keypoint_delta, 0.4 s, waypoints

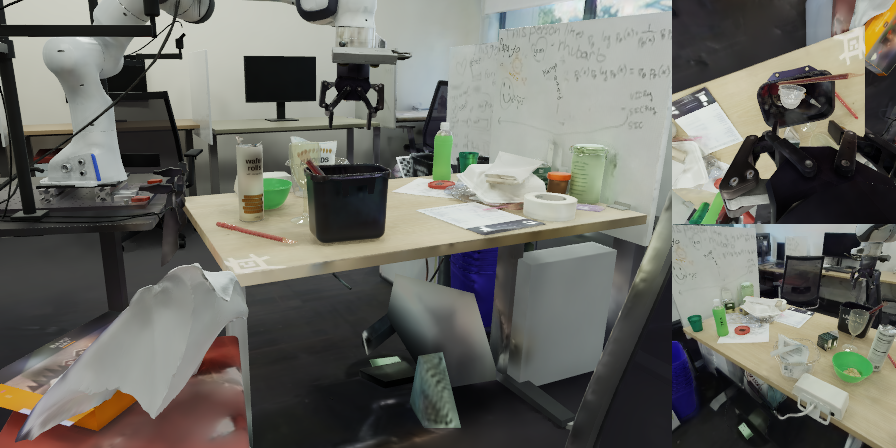R 32 124 1242, -5 100 4, -99 -5 -11, 84. Camera 382, 0 27 96, 100 0 0

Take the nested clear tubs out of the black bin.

R496628503494501489502499510
